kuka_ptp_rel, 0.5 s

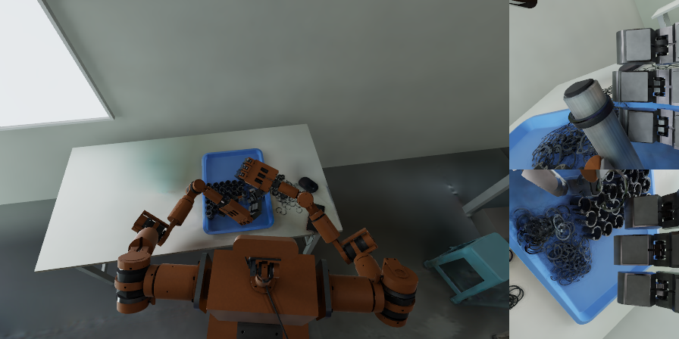R joints 143 -90 -131 -69 -83 -28 102, 541 78 206, 17 -4 -98, -96 -24 -16, 33, tips -132 -55 130, -138 -97 125, -108 -119 125, -86 -144 113. L joints -127 -76 -57 54 -86 -89 6, 541 105 66, 98 -17 -10, -15 -97 20, 26, tips -135 63 125, -126 99 122, -98 121 122, -74 144 110. Camera -166 12 1399, 56 4 -83, 6 -100 0

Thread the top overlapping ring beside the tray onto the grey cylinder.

R: PTP_REL {A1 0.93, A2 -3.18, A3 -0.32, A4 5.54, A5 4.40, A6 0.08, A7 -5.81}
R: GRIP(31.4)
L: GRIP(25.4)
